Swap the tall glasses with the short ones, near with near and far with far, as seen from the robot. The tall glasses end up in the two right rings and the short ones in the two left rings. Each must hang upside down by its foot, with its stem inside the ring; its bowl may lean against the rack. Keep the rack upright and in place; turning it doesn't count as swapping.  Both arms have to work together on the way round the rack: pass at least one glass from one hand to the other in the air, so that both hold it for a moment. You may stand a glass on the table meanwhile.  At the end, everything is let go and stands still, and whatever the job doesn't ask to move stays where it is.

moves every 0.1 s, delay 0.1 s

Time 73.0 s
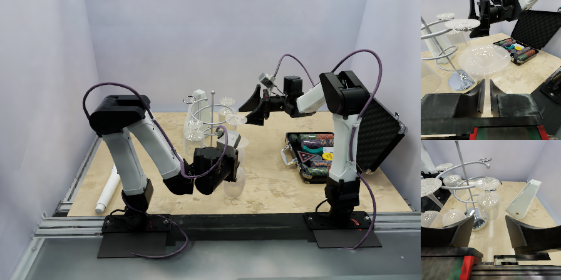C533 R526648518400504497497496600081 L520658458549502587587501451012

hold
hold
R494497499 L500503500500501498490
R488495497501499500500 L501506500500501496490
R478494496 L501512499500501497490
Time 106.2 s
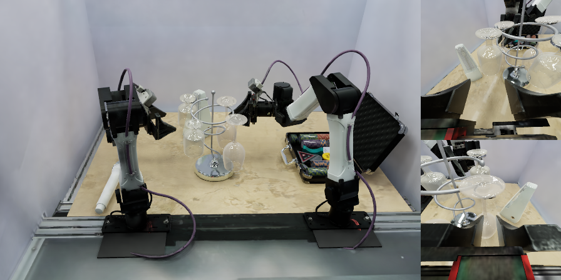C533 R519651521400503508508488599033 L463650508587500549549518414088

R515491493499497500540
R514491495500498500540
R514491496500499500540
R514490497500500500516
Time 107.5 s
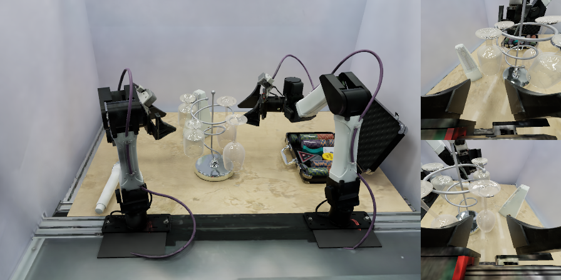C533 R524646519400502508508486599087 L463650508587500549549518414088

R502497499
R501498499
hold
hold
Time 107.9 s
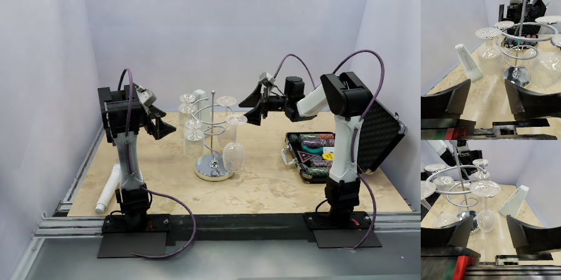C533 R525645519400501508507485599087 L463650508587500549549518414088

hold
hold
hold
hold
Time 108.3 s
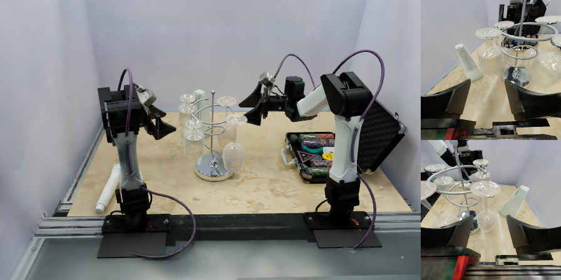C533 R525645519400501508507485599087 L463650508587500549549518414088

hold
hold
hold
hold
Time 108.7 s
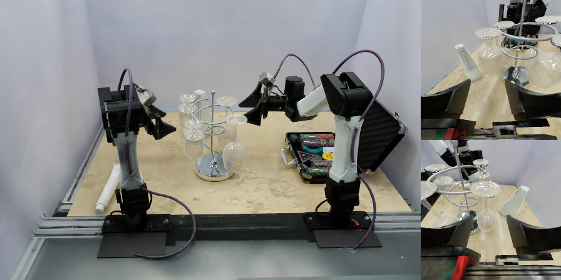C533 R525645519400501508507485599087 L463650508587500549549518414088

hold
hold
hold
hold
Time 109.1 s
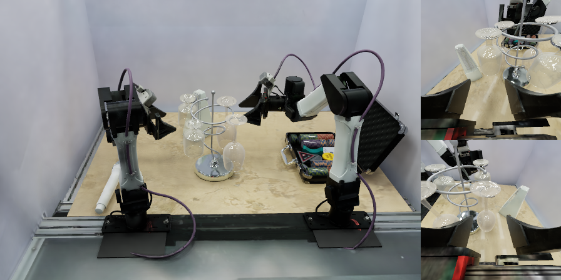C533 R525645519400501508507485599087 L463650508587500549549518414088

done
